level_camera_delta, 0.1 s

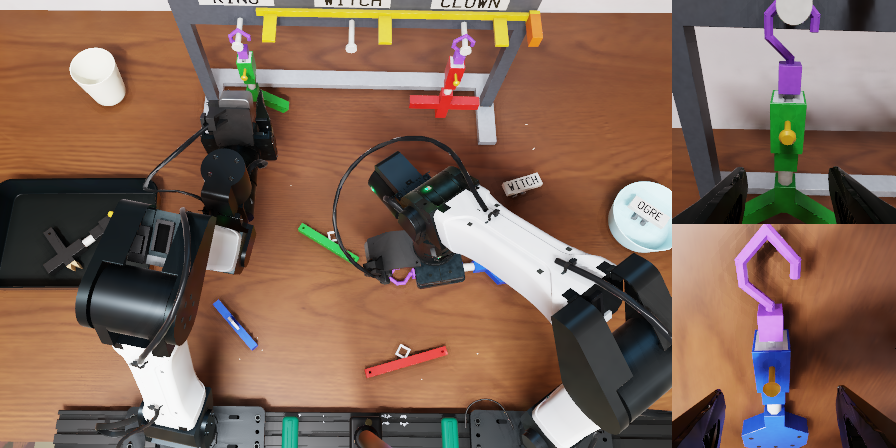R 150 831 239, 17 98 3, -13 0 99, 56. L -139 740 468, 3 3 100, 100 -3 -2, 44. Camera 892, 0 94 34, 100 0 0

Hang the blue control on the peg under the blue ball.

R511522491497502498501 L500500500500500500501
